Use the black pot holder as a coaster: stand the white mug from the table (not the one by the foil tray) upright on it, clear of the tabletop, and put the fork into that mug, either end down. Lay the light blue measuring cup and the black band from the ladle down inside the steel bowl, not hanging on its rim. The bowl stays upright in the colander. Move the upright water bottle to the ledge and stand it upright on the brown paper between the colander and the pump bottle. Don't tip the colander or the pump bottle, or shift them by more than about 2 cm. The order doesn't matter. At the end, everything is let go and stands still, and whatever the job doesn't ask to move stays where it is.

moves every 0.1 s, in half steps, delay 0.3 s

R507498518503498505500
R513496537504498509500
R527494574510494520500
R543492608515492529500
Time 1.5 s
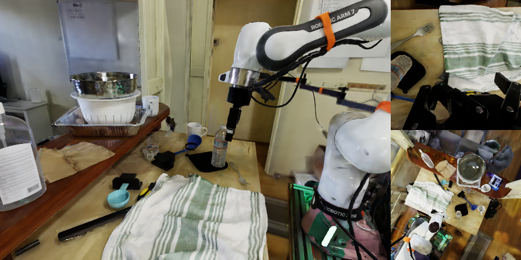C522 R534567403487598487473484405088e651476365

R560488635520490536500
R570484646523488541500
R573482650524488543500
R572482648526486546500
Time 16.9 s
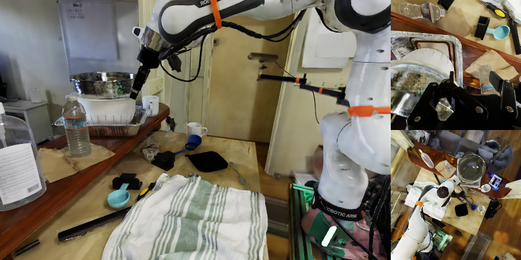C522 R452539428458590508508513401072e591471382

R556558647507462483491
R542562654507462485495
R532562663507462485490
R525562668505460483495
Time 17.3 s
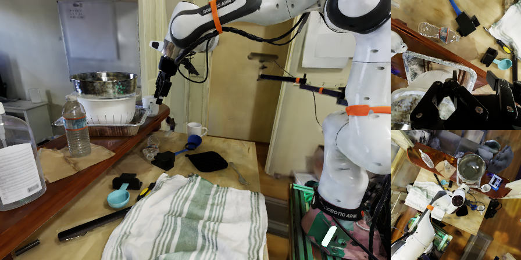C522 R468548448468594506528515405062e593471386

R522562673505460483491
R520562677505460483500
R517564678505460485490
R515564678505460485494
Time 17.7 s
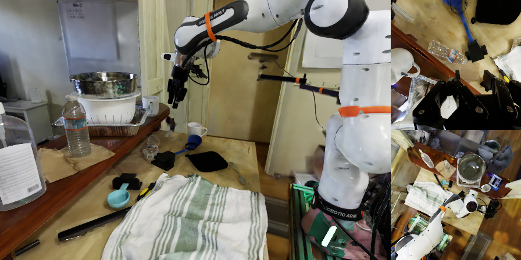C522 R481558470477597504547514413052e587474391

R515566680503458484490
R513566680501458484495
R508566674501458486491
R505568668500460488495
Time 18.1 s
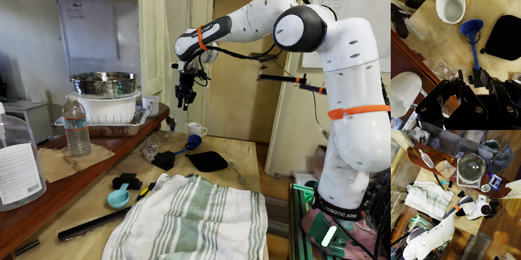C522 R493568496489599502566509425042e576484404

R492576639500466492495
R483582613501474496500
R470578572500482500500
R460568541502486502500
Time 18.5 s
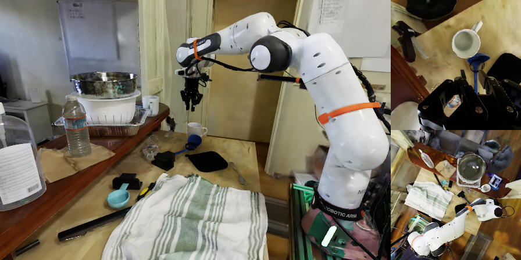C522 R502577519499600500578501438033e569498419

R455544520501490504500
R455522510501492506500
R460508509501494506500
R466504508501494506500
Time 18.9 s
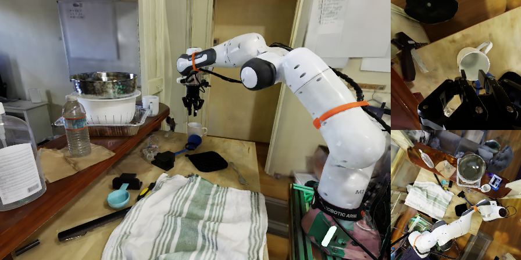C522 R504587530503600499582497443032e567511429

R468506506501494506500
R470510507501496506500
R472512507501496506500
R478506508
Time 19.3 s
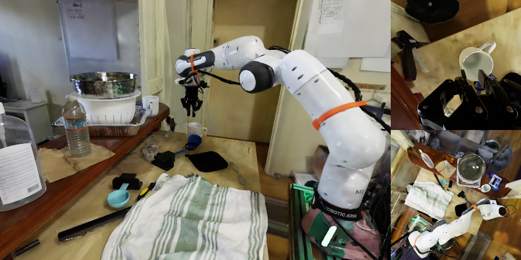C522 R503588530503600500583498444032e566513430

R486500508
R493494507
R497492504
R500494502
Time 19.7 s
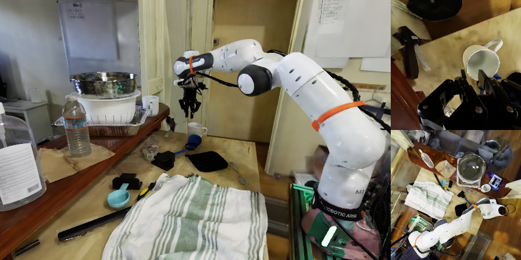C522 R499590530501600499584499446032e565516431

hold
hold
hold
hold
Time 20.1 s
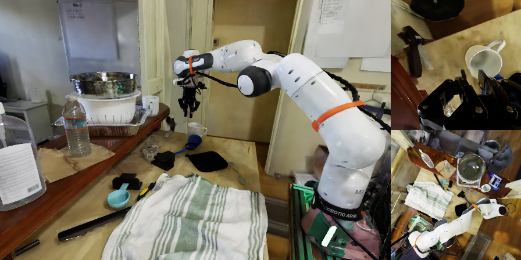C522 R498589531500600500584500446032e565517431

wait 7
R501498496
R501496496
R500496498
R502496498
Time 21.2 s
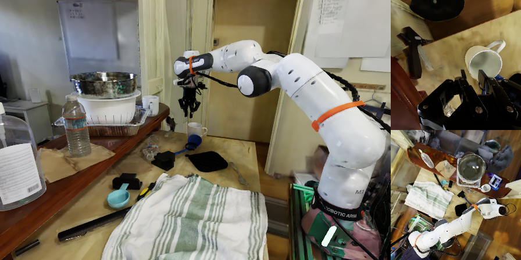C522 R499590531500600500584500446032e565517431

R502496498
R502496498
hold
hold
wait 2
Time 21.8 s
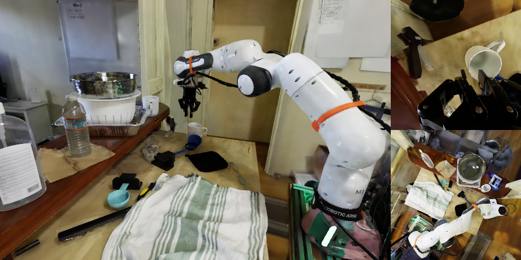C522 R499589531500600500584500446032e565516431

hold
R500520498
R501538496
R501554496
R501560496
R500556498
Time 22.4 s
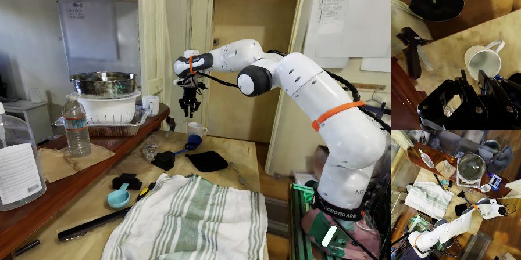C522 R499589531500600500584500446032e565516431

R498550500
R496544501
R493542503
R491532504
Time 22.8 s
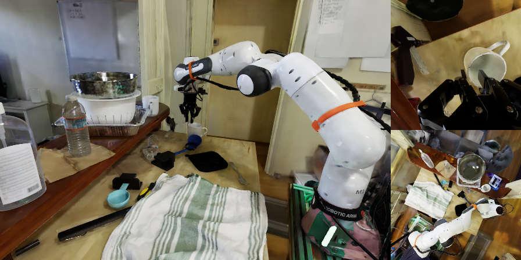C522 R500598530501600500584499446032e564516430

R491522506
R489514506
R488510508
R488510508502498502468
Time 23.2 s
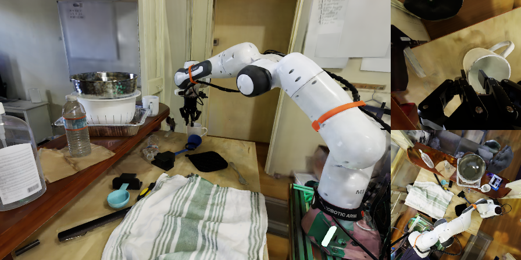C522 R501602529501600500584499446032e564516430

R490510508500498500468
R494508509500500500470
R496504509500500500479
R499502508500500500489
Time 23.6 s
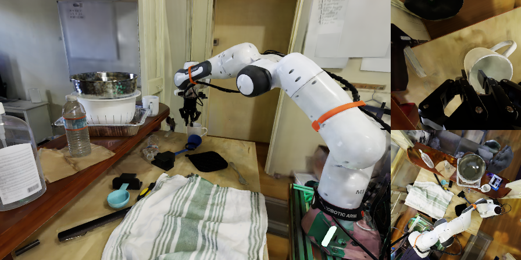C522 R500603529500600500584500446025e564516430

R501502504500500500494
R502502502500500500494
R502502502500500500494
hold
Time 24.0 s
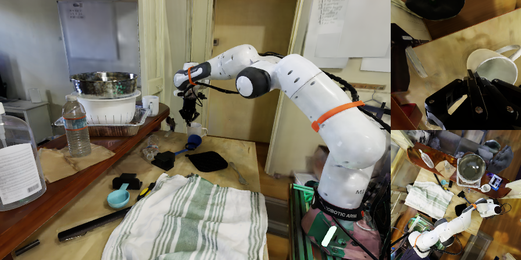C522 R499604530500600500584500446006e564518430

hold
hold
hold
hold
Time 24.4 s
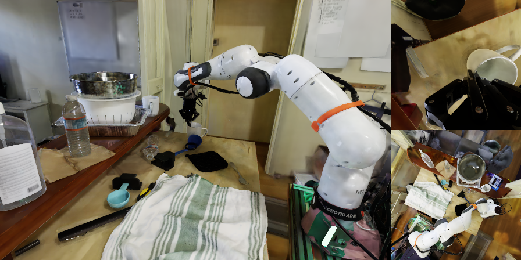C522 R499604530500600500584500446006e564518431

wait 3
R502480502
R501460504
R499418506
R499374508
R507348473
R518340436
R536372387
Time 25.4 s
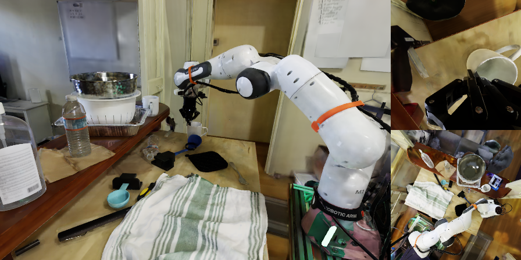C522 R499601531499600500584500446006e564517431

R538410385497502495494
R553440351497504495494
R564470333499506496494
R574488311499506496494
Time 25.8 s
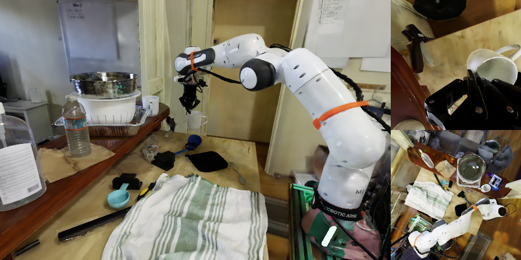C522 R499584528498600501585502448006e566509427

R582496292
R589504279
R592512281
R591516287
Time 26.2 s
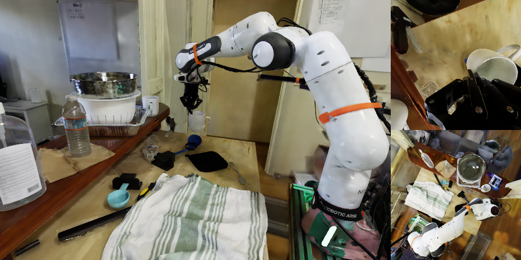C522 R502581511500600501585500448006e571493414

R577536327
R564556368
R549562416
R536560450
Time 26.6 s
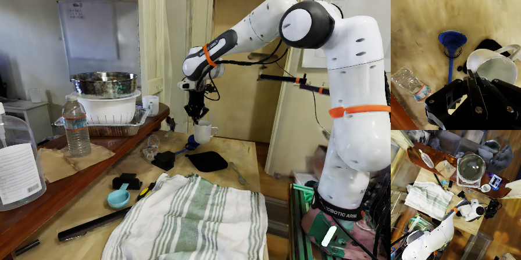C522 R509586485502600499585498447006e581479401

R524540470
R514524480
R507512485
R505508487
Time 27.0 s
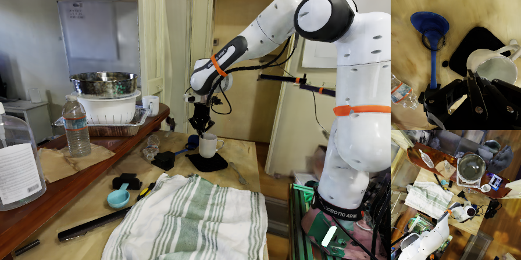C522 R515598473502600499585498447006e586476397

R503502486
R503496486
R503494486
R503494486
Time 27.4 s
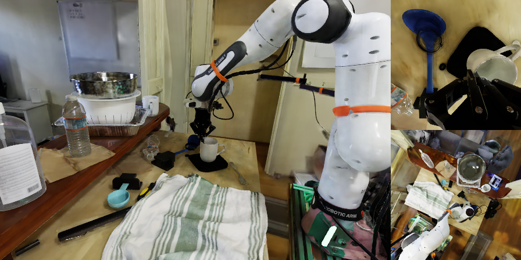C522 R516602473502600500585498447006e584476397

R503494486
R503494486
R503492486
R503492486
R502494488
R502494490
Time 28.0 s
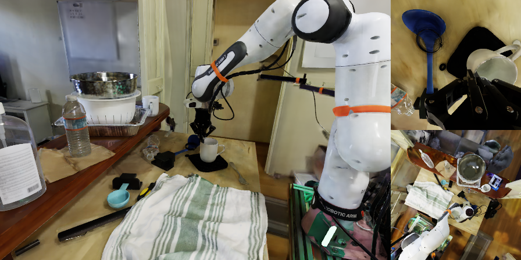C522 R516602473501600500585499447006e585476397

R503496494
R502496498
R502496502
R501496504
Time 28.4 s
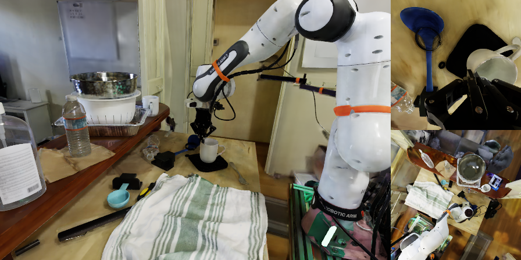C522 R516602471500600500584500446006e586475396

R501496504
R501496504
R501496504
R501496504
R501498504
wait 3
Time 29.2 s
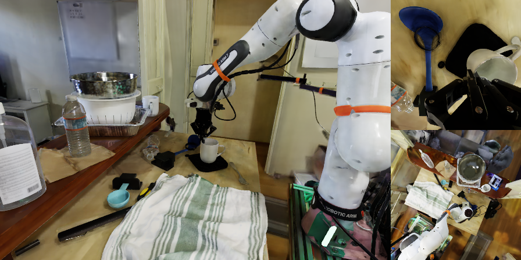C522 R517602471500600500584500446006e586475396

hold
R500498502500498500524
R500498502500498500524
R500498502500498500524
R502502500500498498515
R502508498500498498506
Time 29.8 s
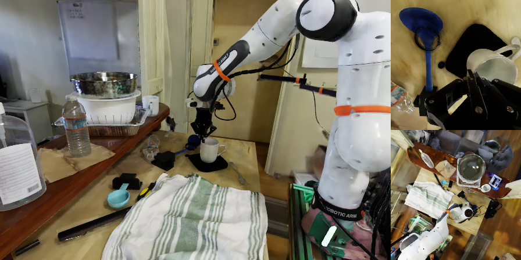C522 R517601471500600500584500445006e586475396

R504510499
R502510500
R504510501
R504510501
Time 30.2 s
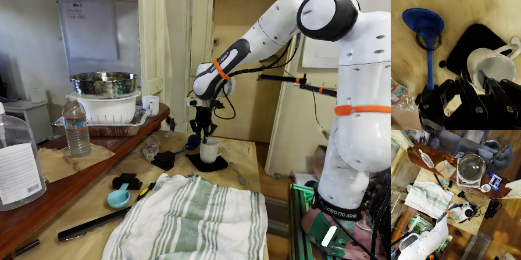C522 R516600471499600500584500446030e587475396

R502508500
R502506502
R499504504
R499502504
R497500504
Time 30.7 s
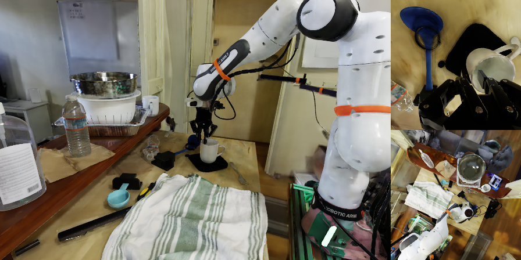C522 R517601471500600500584500446030e587475396

R497500504
R497500504
R497500504
hold
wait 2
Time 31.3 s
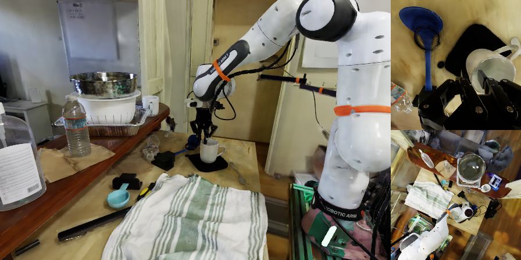C522 R517601471500600500584500446030e586475396

hold
R500480500
R500458500
R492420509
R487384514500502498500
R460412547507502493525
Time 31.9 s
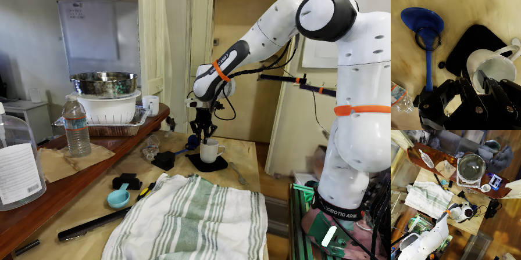C522 R516601471500600501585500447030e586475396

R436454581514500490525
R425516596517500485540
R421566603518500481532
R437596588514500482528
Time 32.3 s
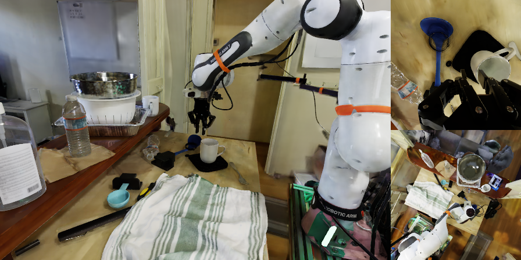C522 R513590476500600504585502448036e587475396

R450604572511500486519
R468586551508502491510
R481562535505502497500
R489530524
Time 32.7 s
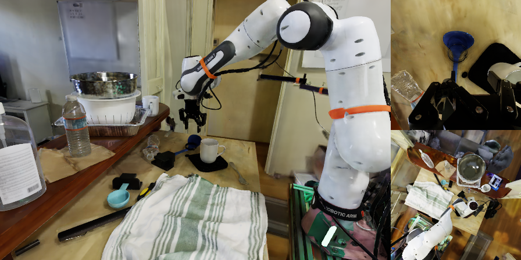C522 R505594487505599512586501449067e577481400

R495508515
R496496511
R497494507
R497496506
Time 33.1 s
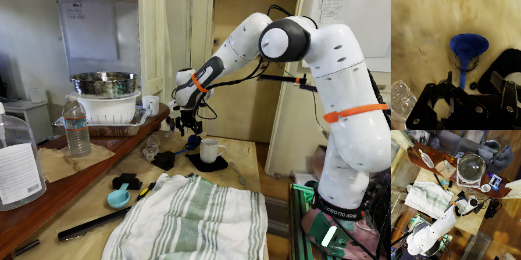C522 R502607493509598516587500450078e568489404

R497496504
hold
hold
R497502495
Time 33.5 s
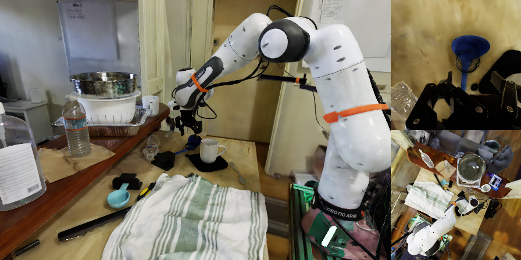C522 R501606494509598516587501450078e568489405

R497502493
R499502494
R501502496
hold
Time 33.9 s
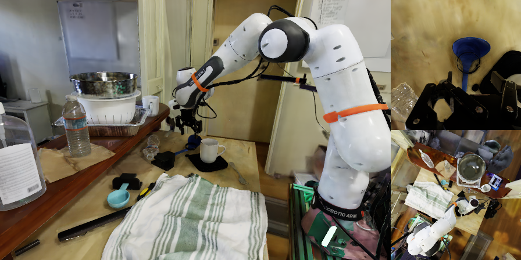C522 R501606495508598516586501449078e568489405

hold
hold
hold
hold
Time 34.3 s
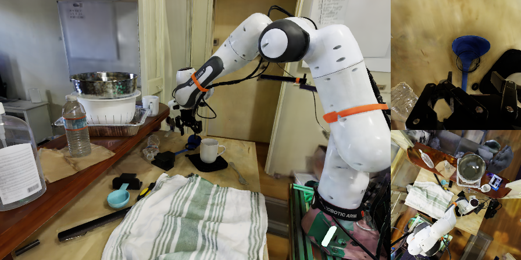C522 R501606494509598515586501449078e568489405

R500516502
R502534502
R503548505
R502556509
R498552510
R496544509
R494536509
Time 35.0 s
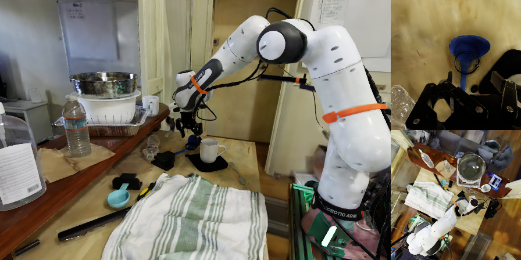C522 R502610494510598515586499449078e567490406

R492530509
R492526509
R492526509
R493520507
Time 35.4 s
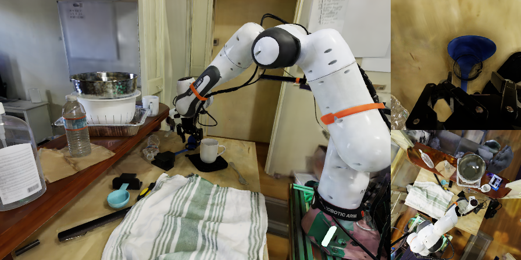C522 R503616495511598515586498449078e565493408

R493512505
R491506504
R491500504
R491500504501500504460
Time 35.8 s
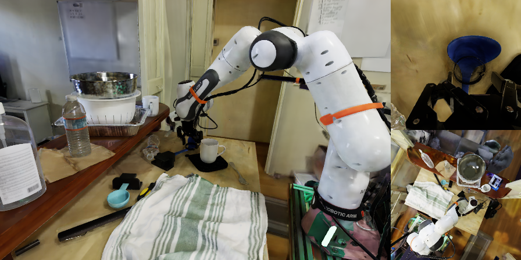C522 R504620495511598515586498449078e564495409

R491500502501500504460
R493502503501500504460
R496502501500498502460
R500504500500498502460
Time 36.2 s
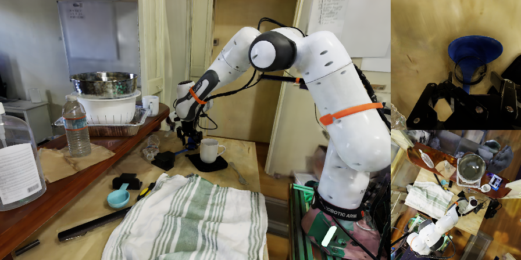C522 R503620495510598515586499448071e564495409

R502504498500498500460
R502504498500498500460
R502502498
R502502498
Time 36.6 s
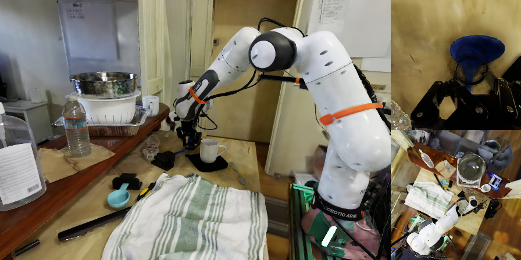C522 R502620496509598515585500448060e564495409

R502502498
R502502498
R502502498
R502502498
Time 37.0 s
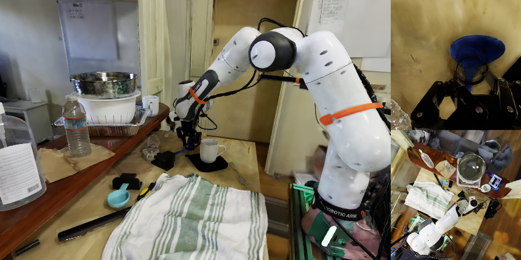C522 R502620496509598515586500449060e564495409

R502502498
R502502498
R502502498
R502502498
R502502498
R502502498
R501482494
R500460492
R493416484
R486372477500496500490
R472330466501484504490
R461304460503472507490
R458296455504462509490
R458298453507458507490
